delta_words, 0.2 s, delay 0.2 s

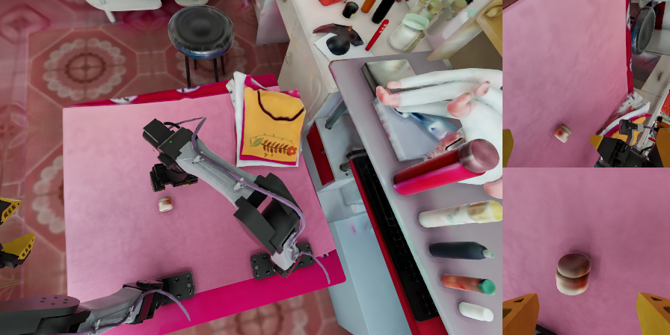R -162 688 172, -32 93 -18, 87 36 33, 63. L -449 572 49, 22 65 73, 11 -75 65, 93. Camera 776, 10 94 32, 99 -11 0

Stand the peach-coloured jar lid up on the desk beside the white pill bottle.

R left 11 down 2 near 11 tipnear 8 tipright 6 open 1 L right 0
